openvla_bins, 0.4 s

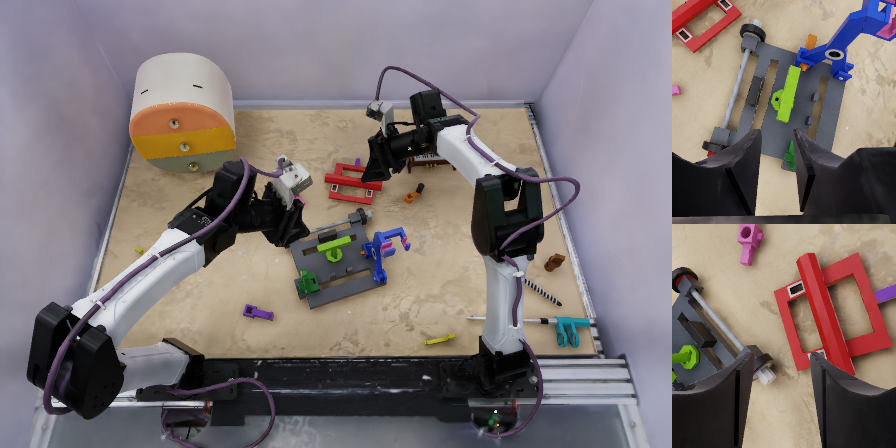R 79 -125 1051, -80 15 58, 43 -53 73, 46. L -70 2 893, 73 -9 68, 57 63 -53, 27. Camera 966, 0 -49 -87

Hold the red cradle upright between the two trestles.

120 127 153 177 111 105 130 128 128 128 128 128 128 78
